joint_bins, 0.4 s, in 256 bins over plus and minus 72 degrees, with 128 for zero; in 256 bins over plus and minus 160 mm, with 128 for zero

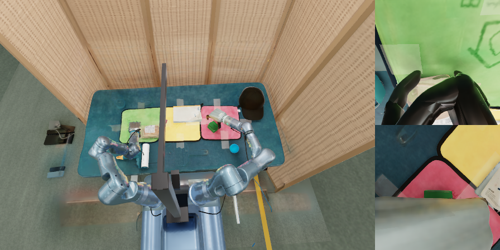R joints 28 -94 73 -56 -50 -32 -86, 489 -254 88, -18 21 -96, 76 65 0, 90, tips -17 80 132, -25 154 137, -35 86 99, -47 84 79, -64 80 72. L joints -56 -92 -6 -78 9 59 47, 476 264 22, 1 -37 -93, 100 4 0, 44, tips 30 92 115, 50 131 130, 46 83 83, 57 81 65, 70 83 52. Camera -168 -48 1265, 48 -2 -87, -5 -100 0

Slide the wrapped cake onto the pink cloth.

128 128 128 128 128 128 128 230 128 128 128 128 128 128 128 128 128 128 128 128 128 128 128 125 127 129 136 148 109 120 113 128 128 128 128 128 128 128 128 128 128 128 128 128 128 128
